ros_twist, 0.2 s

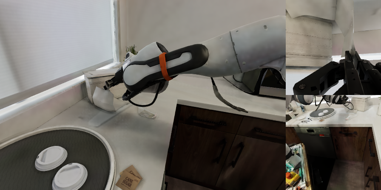R 819 461 160, 61 52 -60, -63 78 4, 9. Camera 156 545 432, 83 -35 -43, -37 -93 4

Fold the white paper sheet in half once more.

twist: {linear: {x: 0.063, y: -0.090, z: 0.007}, angular: {x: 0.02, y: 0.03, z: -0.08}}
gripper: {position: 0.000}
